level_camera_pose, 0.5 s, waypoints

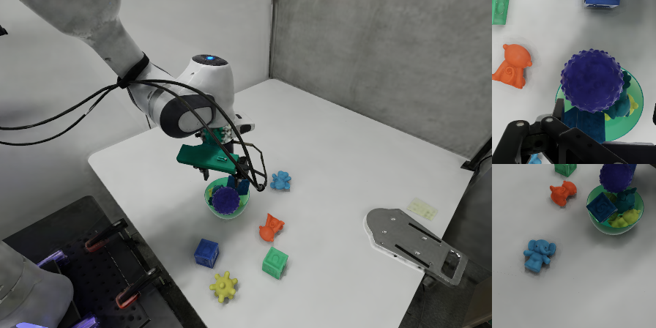R -66 508 473, 0 100 1, -96 0 29, 88. Camera 706, 0 68 73, 100 -1 0
R484627368500600501404500529088

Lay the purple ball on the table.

R486630368500600499404500527087
